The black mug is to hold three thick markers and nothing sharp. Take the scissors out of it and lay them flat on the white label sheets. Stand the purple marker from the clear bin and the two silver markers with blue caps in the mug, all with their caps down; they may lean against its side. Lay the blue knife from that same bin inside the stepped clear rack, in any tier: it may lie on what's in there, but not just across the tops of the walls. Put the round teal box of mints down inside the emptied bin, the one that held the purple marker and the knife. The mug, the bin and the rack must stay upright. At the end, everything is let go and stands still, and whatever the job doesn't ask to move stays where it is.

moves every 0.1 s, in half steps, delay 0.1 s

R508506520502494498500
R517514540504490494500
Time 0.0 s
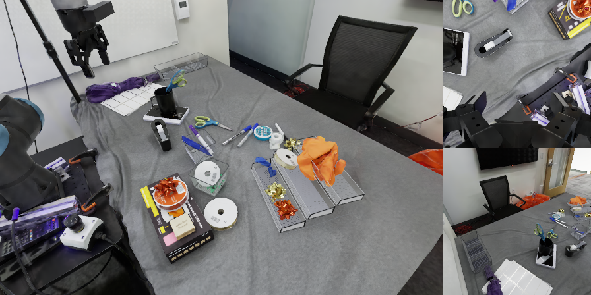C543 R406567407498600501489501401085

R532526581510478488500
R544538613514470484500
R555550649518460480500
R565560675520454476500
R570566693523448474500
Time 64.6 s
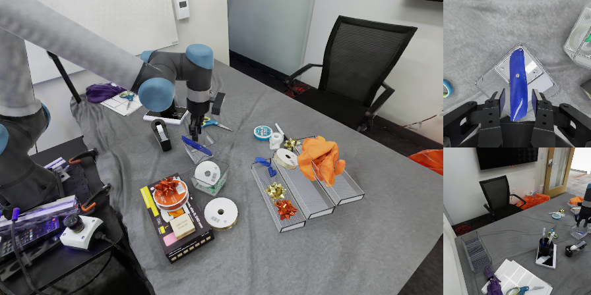C543 R467634408483599503481500402037

R486570504
R488558504
R490542504
R494528502
R494518502
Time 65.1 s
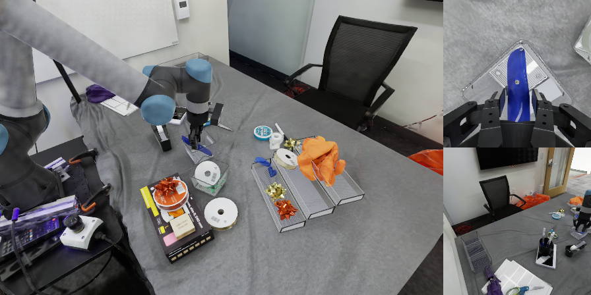C543 R465642409483599503482500402037

R496512502
R496510502
R498508502
R498506502
R498504502
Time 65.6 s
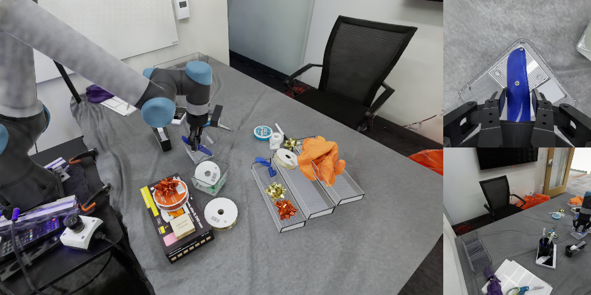C543 R465643409483599503482500402037

hold
hold
hold
hold
R502498498502500500463
R502498498502500500463
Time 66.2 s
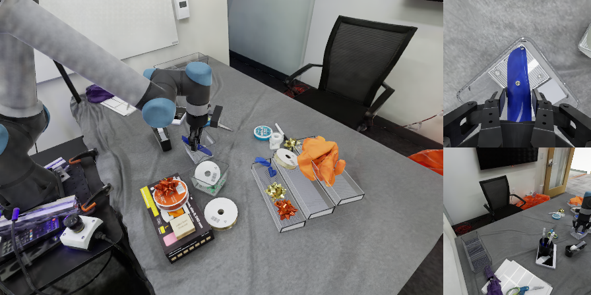C543 R464644409483598503482500402037

R502498498500500500463
hold
R500498500500500500470
R500498500500500500470
R500498500500500500470
R502480500
R504464500
R506428498
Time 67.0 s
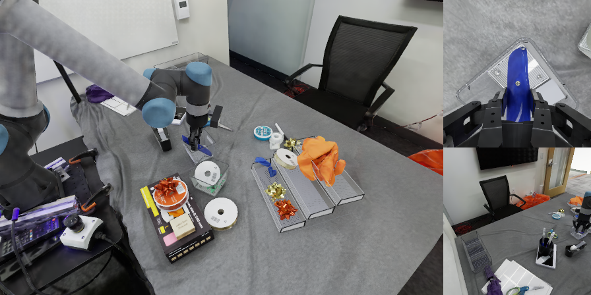C543 R464643409482598503482500402030

R508398498
R508358498500492498490
R506326498500486496490
R512308494500466492490
R518298488500450488490
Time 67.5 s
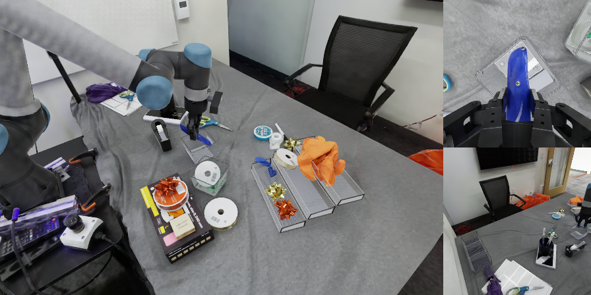C543 R465627409482598503485500401030

R543330471500430484490
R567362455500416482490
R593410436500406480490
R614448422500402480490
R628480411500398478490
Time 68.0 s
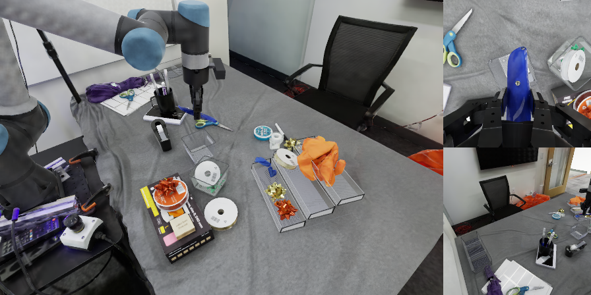C543 R472605404490599498521500402030

R638502405500398478490
R644516401500396478490
R648522399500396478490
R648526397498396478490
R650528397498396478490
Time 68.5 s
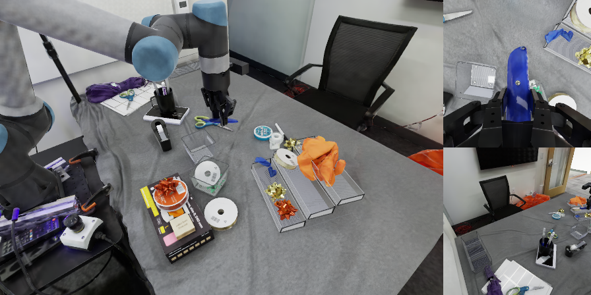C543 R495605389503600497571496430030

R650530397498398478490
R650530399500398478490
R648530399500398478490
R648530399500396478490
R648530399500396478490
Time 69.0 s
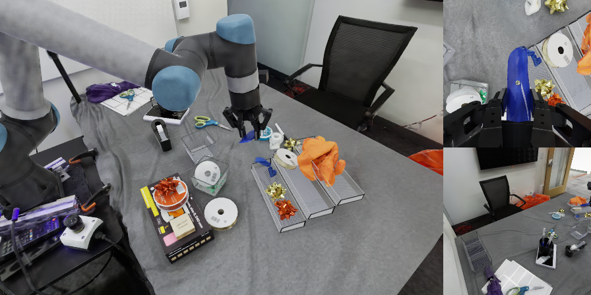C543 R514608375514599501595487471030

R648530399500396478490
R644530403500400478490
R638530405500404480490
R618526418500418482490
R599522430500430486490
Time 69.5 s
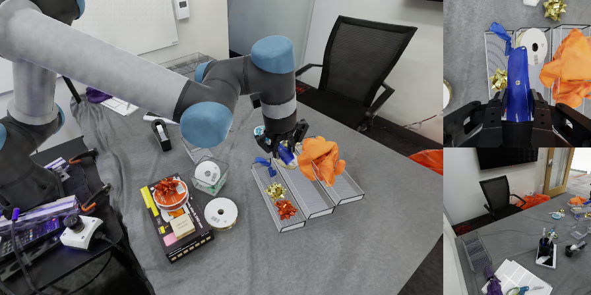C543 R538613359521597512593476527030

R581520444500442488490
R569516453500452490490
R549512467500466492490
R532510479500478494490
R518506488500488496490
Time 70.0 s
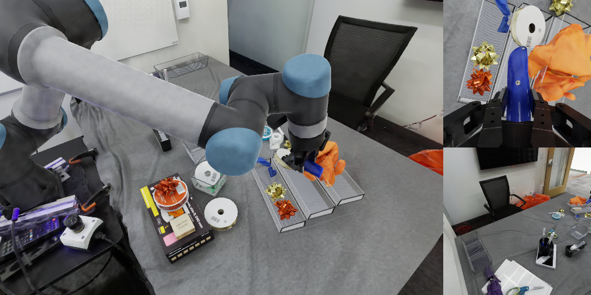C543 R548615352522596518582472549030

R510506494
R506504496
R504504498
hold
hold
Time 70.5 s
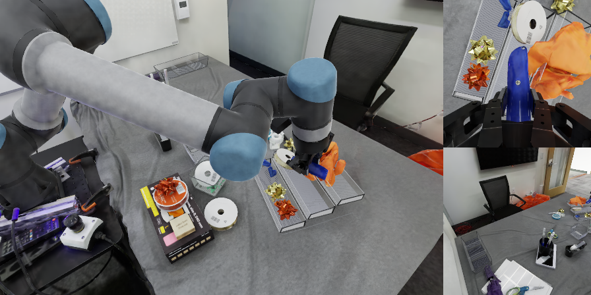C543 R550616351523596519580471552030

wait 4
R502512500
R504526498
R510552498
R512574498
R514590500
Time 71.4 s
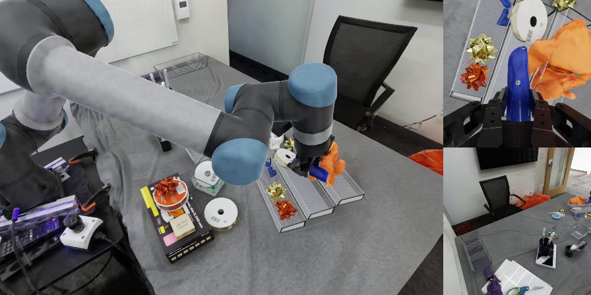C543 R551619351523595519580470552030

R512598502
R510590502
R508582504
R504568506
R502556506
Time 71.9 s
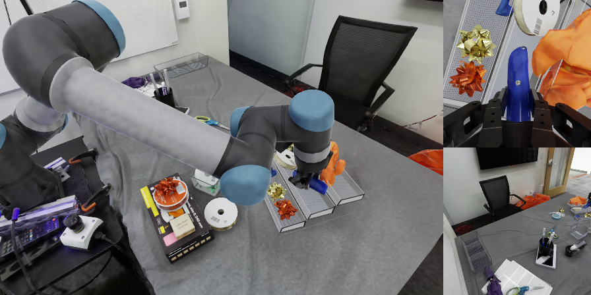C543 R553631350524595519580470552030

R500540506
R498528506
R498518506
R496512506
R496508506
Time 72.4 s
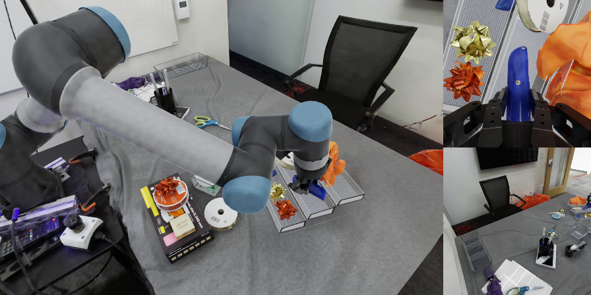C543 R553636350524595519580470552030

R496506506
R496506506
R498504504
R498502502
hold
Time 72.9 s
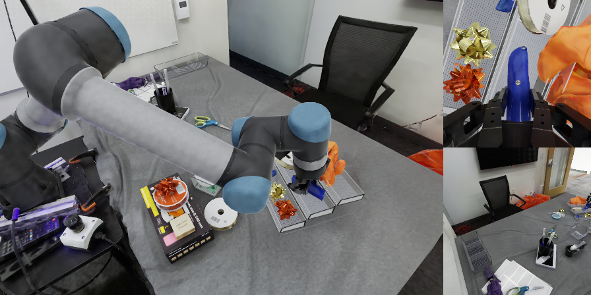C543 R553637351523595519580470552030

hold
hold
R500498500500502500514
R500498500500502500509
R500494500500500500509
R500490500500500500509
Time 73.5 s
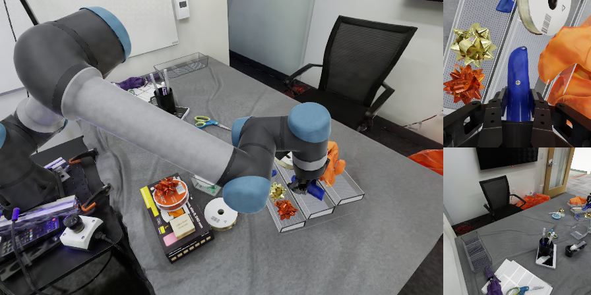C543 R553637351523596519580471552030

R498470498500500500509
R496450498
R494422496
R492400496
R494402496
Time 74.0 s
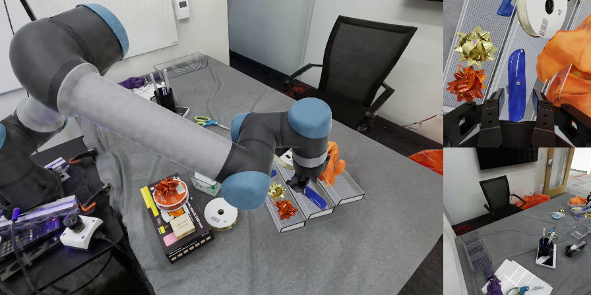C543 R552632352522596519581471552039

R494410494
R498432494
R500452494
R502468494
R504478494
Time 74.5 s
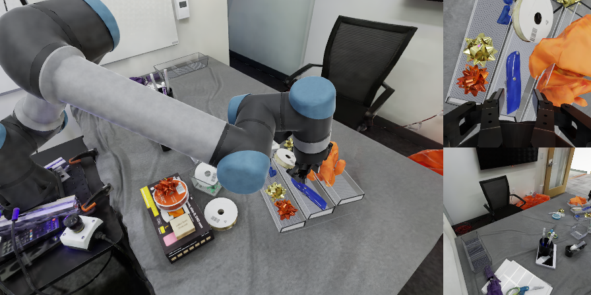C543 R551624352522596519581471552039

R504482494
R504486494
R502490496
R502494496
hold
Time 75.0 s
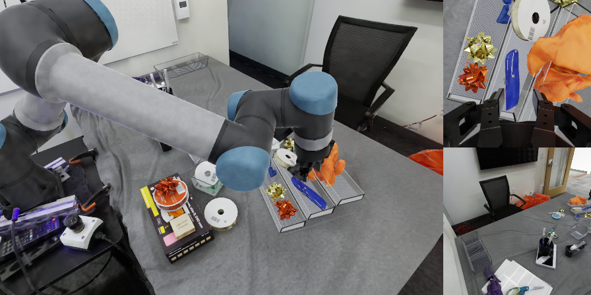C543 R551621351523596519580471552039

hold
hold
R498504502
R498504502
R498504502
R498504502
R498504502
R500504502
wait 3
R498490514500500502540
R495480526502500504540
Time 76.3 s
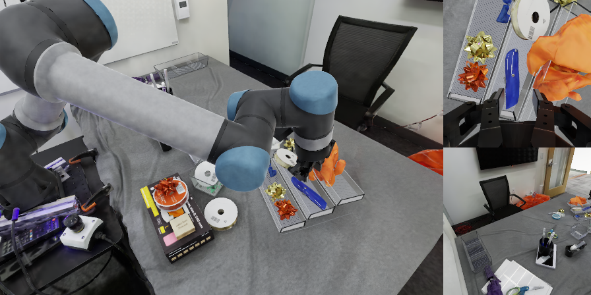C543 R551621351523596519580471552039

R487470564504498510540
R480460596506496514540
R473462635508494520537
R467468665512494524523
R462480685511494528509
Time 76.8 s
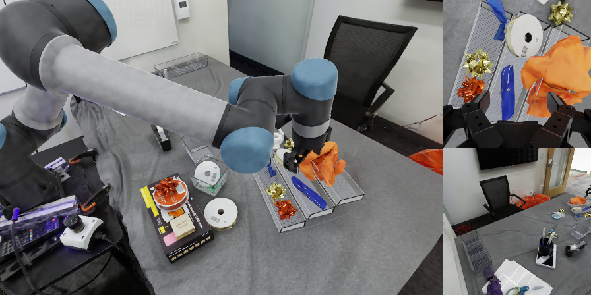C543 R549618361517596521581474552077

R458490697513494530506
R456500703513494532500
R456510705513492534500
R456518707515492534500
R456526707515492536500
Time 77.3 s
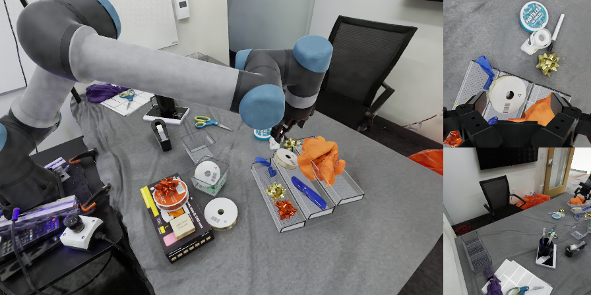C543 R543617390501596528583483553085

R456542703515492536500
R456556699515492536500
R461584671513492534500
R467608647513494532500
R476618608509494526500
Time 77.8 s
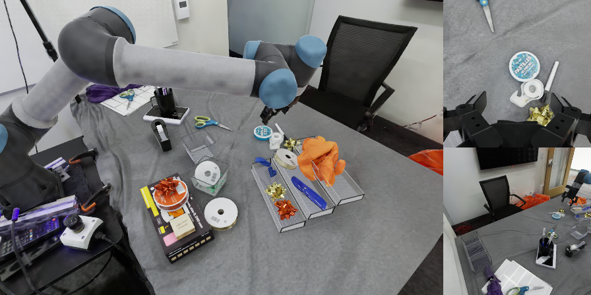C543 R537624419483592535583494556085

R482622576508496520500
R489604546504498512500
R491586526502498508500
R496558514
R498536508
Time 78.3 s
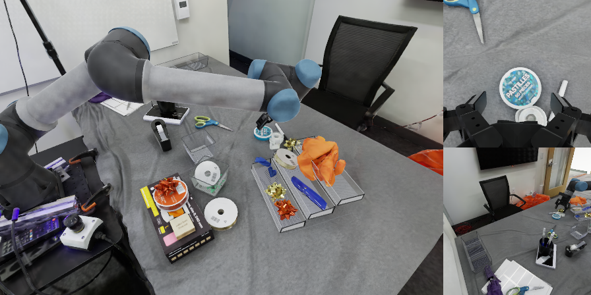C543 R534640430473588538582500557085

R500520506
R500510504
R500506504
R500504502
hold
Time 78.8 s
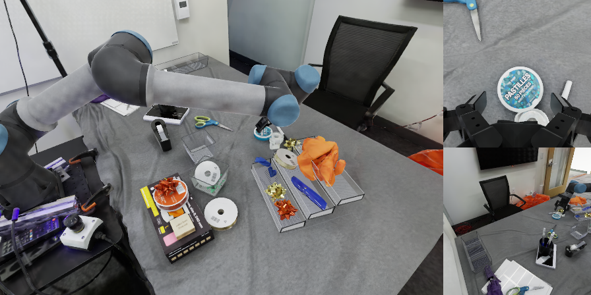C543 R534643431472588538582501558085

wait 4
R500514506
R498530512
R494546516
R490558520
R486558520
